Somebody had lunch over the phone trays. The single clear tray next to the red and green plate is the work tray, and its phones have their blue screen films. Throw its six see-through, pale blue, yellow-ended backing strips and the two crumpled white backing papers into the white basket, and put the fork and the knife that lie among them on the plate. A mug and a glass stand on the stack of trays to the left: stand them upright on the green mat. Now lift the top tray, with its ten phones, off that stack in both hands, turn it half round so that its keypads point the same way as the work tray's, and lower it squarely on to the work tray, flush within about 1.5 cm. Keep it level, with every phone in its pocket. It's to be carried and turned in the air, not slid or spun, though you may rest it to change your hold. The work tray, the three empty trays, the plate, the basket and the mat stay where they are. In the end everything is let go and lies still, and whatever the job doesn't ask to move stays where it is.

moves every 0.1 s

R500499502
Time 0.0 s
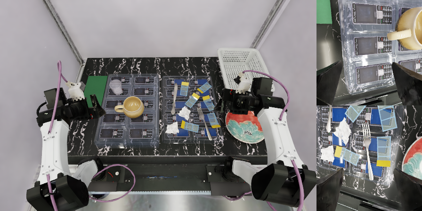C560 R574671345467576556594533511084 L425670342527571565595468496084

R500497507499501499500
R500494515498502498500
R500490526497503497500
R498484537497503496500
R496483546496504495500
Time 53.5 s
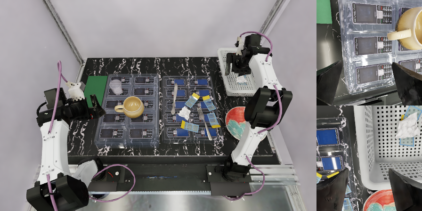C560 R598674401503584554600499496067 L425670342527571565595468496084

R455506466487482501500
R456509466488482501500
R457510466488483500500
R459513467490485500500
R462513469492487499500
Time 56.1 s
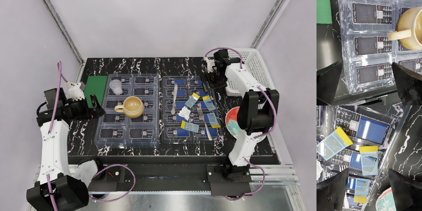C560 R570688383489594533596501529067 L425670342527571565595468496084

R501501499
R501503498
R501502499
R500502499
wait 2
R499512501500499500500
R499523503500498500500
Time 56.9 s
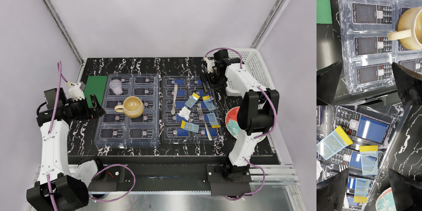C560 R570689382489594533596501530067 L425670342527571565595468496084

R498535505500496499500
R497541509501496499500
R497541512502497500500
R497542511
R497537509
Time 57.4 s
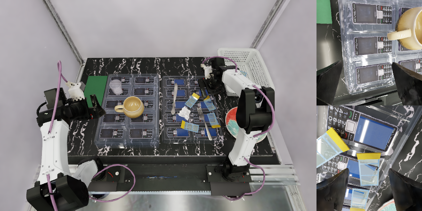C560 R570700382489594532595500532067 L425670342527571565595468496084

R498531509
R498522508
R498517507
R499514505
R499513504
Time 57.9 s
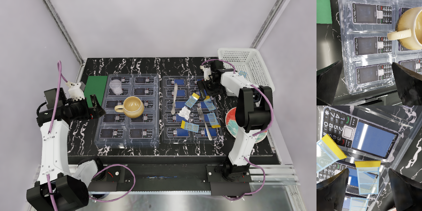C560 R570704384489593534595499532067 L425670342527571565595468496084

R499513502498499500495
R499513502498499500495
R499512501498499500492
R499507501499500500492
R499501502500500500492
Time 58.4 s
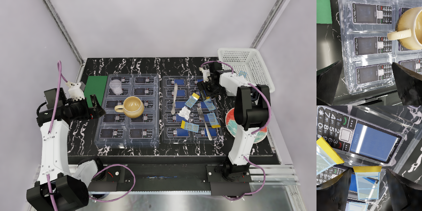C560 R570707384489594532594499533056 L425670342527571565595468496084

R498498502501500500492
R499498501500500500492
R499499501500500500492
R500499501500500500492
R500499501500500500492
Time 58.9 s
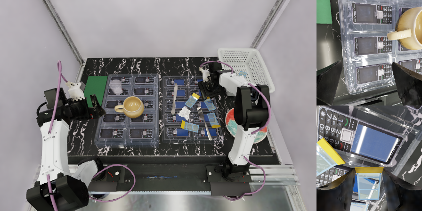C560 R569707384489594532594499533044 L425670342527571565595468496084

R500498501500500500492
R500498501500500500492
R500499501500500500495
R500499501500500500495
R500488502503500501506
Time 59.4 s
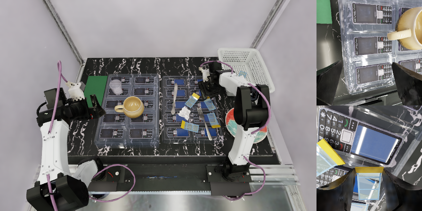C560 R569707384489594532594499533043 L425670342527571565595468496084

R500477503506500501500
R500458502506500501500
R500439502507500501500
R500427501507500501500
R500424499506500501500
R501447493503500501500
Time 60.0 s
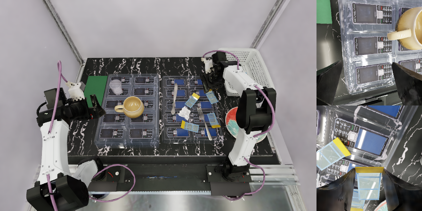C560 R569692387489592538594498533044 L425670342527571565595468496084

R501470488
R501488485
R501492488
R501491492
R501491494
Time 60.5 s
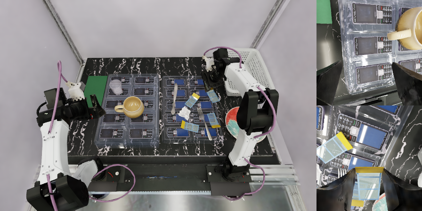C560 R569687386489592537594498533044 L425670342527571565595468496084

R501491495
R501491496
R500496497
R500501498
R500506498
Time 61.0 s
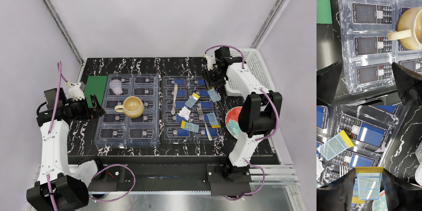C560 R569683385488591539594498533044 L425670342527571565595468496084

R501506499
R500505500
R500503501
R500502502
R500502502
R500502502
R500502502
R500502502
R508491508502501498500
R514480514504501498500
R523469522507502497500
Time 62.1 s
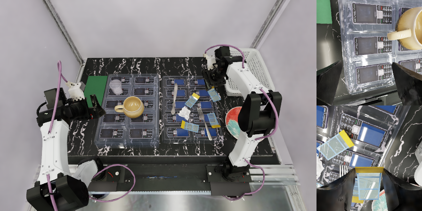C560 R570682386488591540594497534044 L425670342527571565595468496084

R532462527509503496500
R537466527509503495500
R538473525508503494500
R538482525508502493500
R539486526509501492500
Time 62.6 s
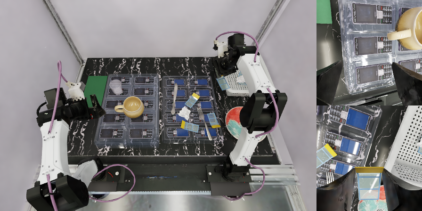C560 R581670396492586551595490531044 L425670342527571565595468496084

R541490529510501492500
R543490534512501492500
R543490538515501491500
R544490541516502491500
R543489541517501491500
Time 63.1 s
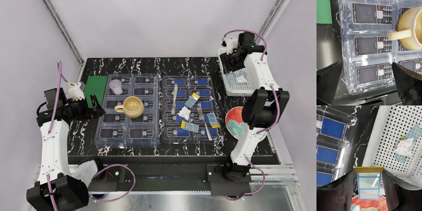C560 R595670405498581559594481529044 L425670342527571565595468496084

R544489543517502491500
R545488544517502491500
R545486544518502491500
R545485544518501491500
R544485543518501491500
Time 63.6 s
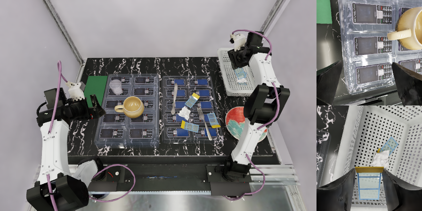C560 R609671417505572569592470525044 L425670342527571565595468496084

R543489543520501491500
R541495542521500491500
R536506538516500493500
R532517534510500495500
R524530527502500498500
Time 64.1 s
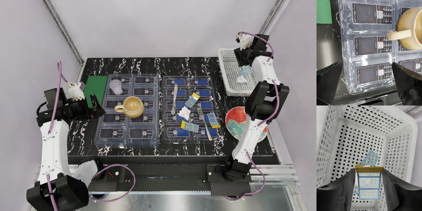C560 R622676428510563577590461520044 L425670342527571565595468496084

R517531521499500500500
R512516515
R508509509501500500500
R507506507501500500500
R507507506501500500500
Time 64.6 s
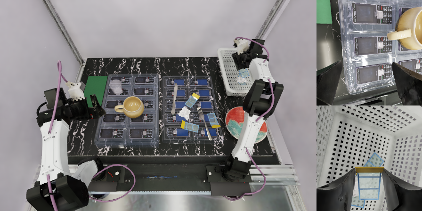C560 R624687432509566574590463523044 L425670342527571565595468496084

R507510505500501500500
R507510504
R507507504500501500500
R507505504
R508503504501501500500
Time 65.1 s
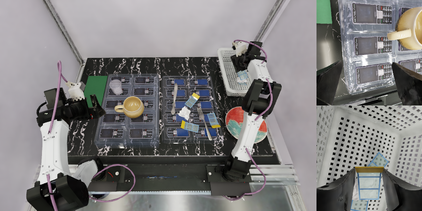C560 R624692432508569572590465524044 L425670342527571565595468496084

R508503504
R507504504501501500500
R507503504
R507500505501501500520
R507496505502501500520
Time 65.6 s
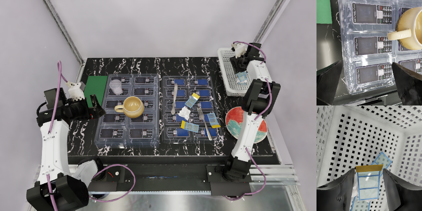C560 R624695432507570571590465525054 L425670342527571565595468496084

R507494505502501500516
R507495503
R507496502
R506497502
R504499501
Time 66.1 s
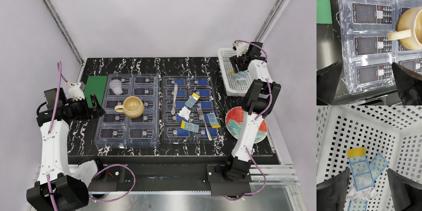C560 R625694432508569572591465524062 L425670342527571565595468496084

R501500502
R499499502
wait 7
R499486501503500499500
R499472501505500498500
R500452501509500497500
R500431500513500496500
R496420496515501496500
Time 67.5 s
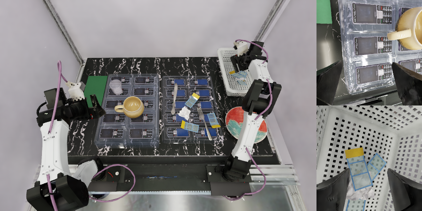C560 R626690433509567573590464523062 L425670342527571565595468496084

R495426496514501496500
R491431492513502497500
R481452487506508501500
R470472479499514505500
R460482474496518507500
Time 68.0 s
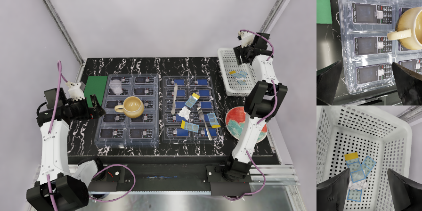C560 R621673431512560579591462515062 L425670342527571565595468496084

R456487468493520508500
R459488464493522509500
R465487462493524508500
R469489460493525508500
R469490459493525508500
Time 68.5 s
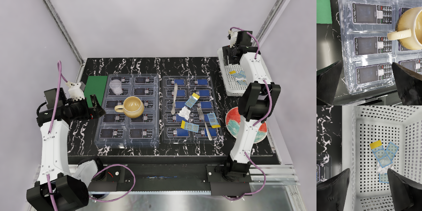C560 R604673423519569570596473500062 L425670342527571565595468496084

R467493459492525508500
R466494459492524508500
R467495459492524507500
R468493460493525507500
R469491461494525507500
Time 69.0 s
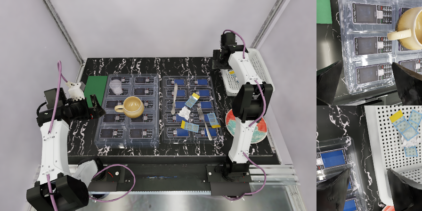C560 R588677413524579556597483481062 L425670342527571565595468496084

R469490463495525506500
R470495463495523507500
R470499463494522507500
R471503464494521507500
R471505464493520507500
